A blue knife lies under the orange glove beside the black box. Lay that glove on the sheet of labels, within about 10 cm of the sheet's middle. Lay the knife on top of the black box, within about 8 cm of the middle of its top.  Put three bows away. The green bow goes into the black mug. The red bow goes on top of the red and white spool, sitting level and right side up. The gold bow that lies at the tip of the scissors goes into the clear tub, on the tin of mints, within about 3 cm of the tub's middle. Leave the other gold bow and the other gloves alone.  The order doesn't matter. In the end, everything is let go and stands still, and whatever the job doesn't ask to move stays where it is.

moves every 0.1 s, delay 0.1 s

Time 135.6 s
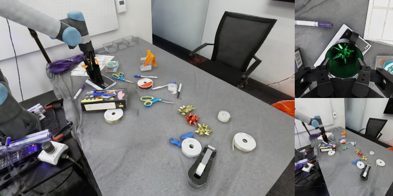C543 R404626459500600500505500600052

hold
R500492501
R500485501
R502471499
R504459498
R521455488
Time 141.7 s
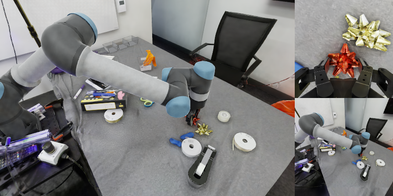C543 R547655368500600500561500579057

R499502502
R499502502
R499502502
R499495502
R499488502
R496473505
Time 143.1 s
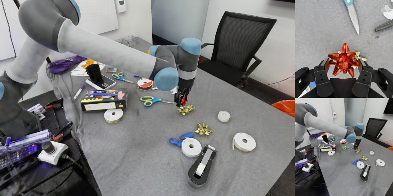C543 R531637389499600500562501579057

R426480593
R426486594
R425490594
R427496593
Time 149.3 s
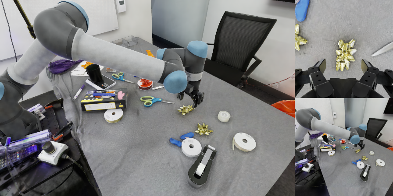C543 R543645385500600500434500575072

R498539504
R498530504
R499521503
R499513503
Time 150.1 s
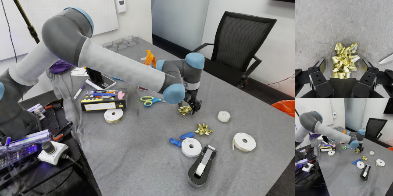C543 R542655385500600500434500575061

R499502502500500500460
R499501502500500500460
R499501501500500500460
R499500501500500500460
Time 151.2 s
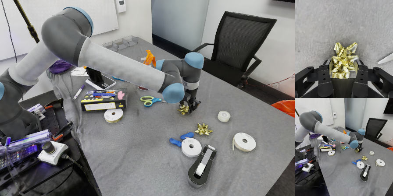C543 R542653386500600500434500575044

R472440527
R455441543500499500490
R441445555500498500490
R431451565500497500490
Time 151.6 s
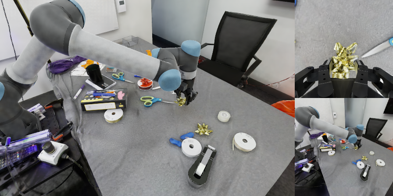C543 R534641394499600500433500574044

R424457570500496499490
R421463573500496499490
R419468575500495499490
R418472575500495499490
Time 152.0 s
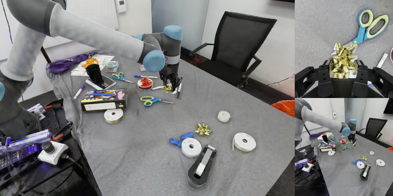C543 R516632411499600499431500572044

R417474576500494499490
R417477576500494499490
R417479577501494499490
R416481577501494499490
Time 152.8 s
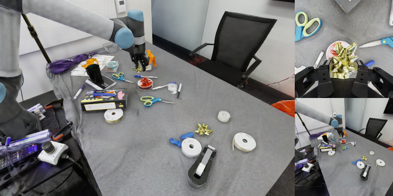C543 R476624448500600500423500564044

R416489578500494499490
R415491578500495499490
R415493578500495499490
R416495577501496499490
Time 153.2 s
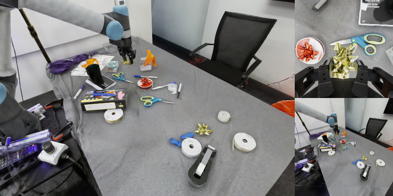C543 R456623467500600499420500560044

R416497577501496500490
R422500572501497500490
R427502567
R439506557
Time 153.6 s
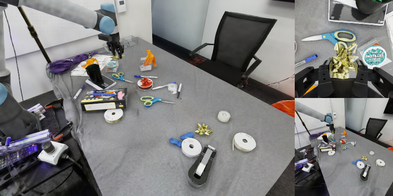C543 R437623485500600500418500558044

R448509548
R463511535
R475511525
R486508516
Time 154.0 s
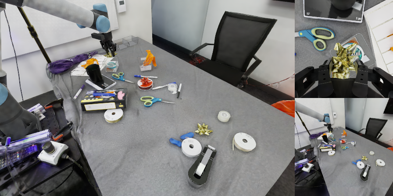C543 R425626496500600499418500557044

R493504509
R497501505
R499499503
R500498502
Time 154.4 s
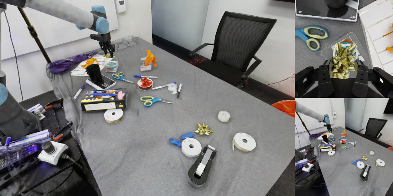C543 R423628498500600500418500557044

R501498502
R501498501
R501498501
R501498501
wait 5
R499508500
R498515501
R497528502
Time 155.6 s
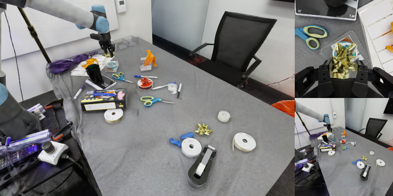C543 R423627498500600500418500557044

R496539503
R497543502
R497543501499499500490
R498535500
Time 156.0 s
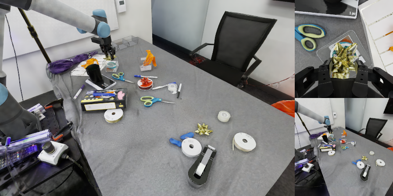C543 R423636499500600500418500557044

R498527500
R498519499
R498512499
R498508499500500500514
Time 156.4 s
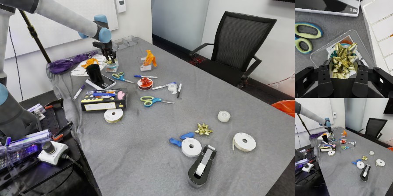C543 R423641499500600500418500557044

R498505499500500500511
R498504499500500500511
R498504499500500500511
R499503499500500500511
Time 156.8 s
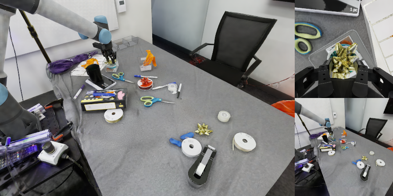C543 R422642499500600500418500557055

R499502500
hold
hold
hold
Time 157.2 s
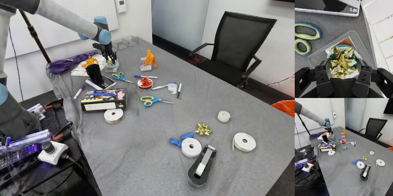C543 R422643499500600500418500557054

hold
R500494500
R500488500
R500471500
R501455500
R501440501500500500531
R501431501500499500531
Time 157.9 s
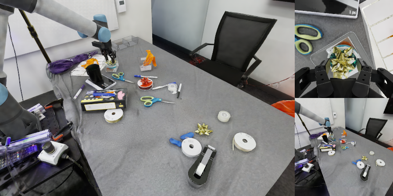C543 R422638499500600499418500557054

R501432501500499500531
R501436501501500499531
R501449501501500499519
R501460501501500499505
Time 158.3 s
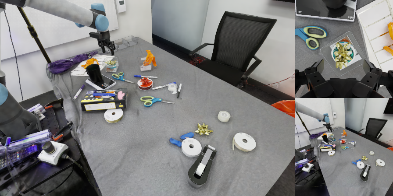C543 R422622499499600499418500557085

R501473501
R501482501
R501488501
R501491501
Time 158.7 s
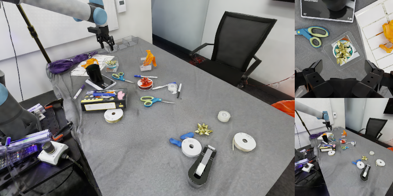C543 R422617499500600499418500557085

R501494500
R501496500
hold
hold
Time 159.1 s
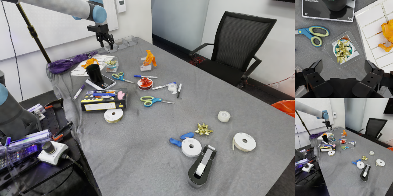C543 R422615499500600500418500557085

hold
R501502500
R501502500
R500502500
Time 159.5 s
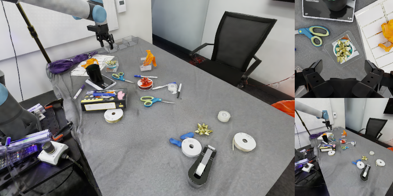C543 R422615499500600500418500557085

hold
R500502500
R500502500
R500502499
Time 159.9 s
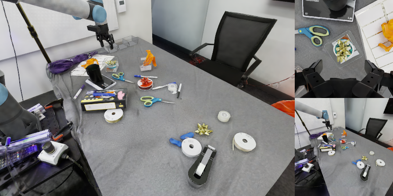C543 R422615499500600500418500557085

hold
hold
hold
hold
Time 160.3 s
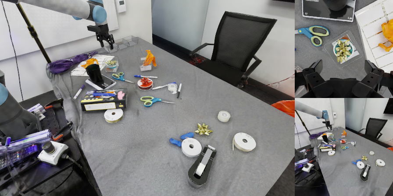C543 R422615499500600500418500557085

done
